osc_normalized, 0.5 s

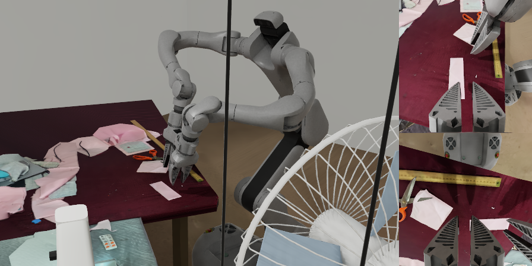R 471 -72 55, 26 0 -97, 2 100 0, 36. L 503 68 55, -1 -42 -91, -100 2 0, 35. Base. Camera 1255 1451 828, -49 -80 -34, -85 53 0

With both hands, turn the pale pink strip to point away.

[0.000, 0.000, 0.000, 0.000, 0.000, 0.000, 0.40, 0.000, 0.000, 0.000, 0.000, 0.000, 0.000, 0.42, 0.150, -0.013, 0.027]
